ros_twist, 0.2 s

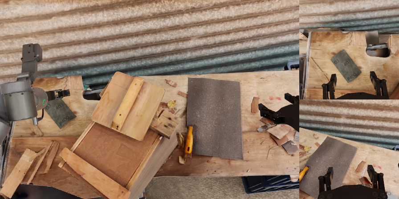R 468 -330 214, 78 21 -58, 28 -96 3, 72. L 572 281 149, 48 2 -88, 6 -100 1, 72. Camera 189 26 912, 41 -3 -91, -8 -100 0

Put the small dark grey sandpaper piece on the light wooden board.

right_twist: {linear: {x: 0.000, y: 0.000, z: 0.000}, angular: {x: 0.00, y: 0.00, z: 0.00}}
right_gripper: {position: 0.072}
left_twist: {linear: {x: -0.027, y: 0.014, z: -0.143}, angular: {x: -0.03, y: 0.23, z: 0.41}}
left_gripper: {position: 0.072}
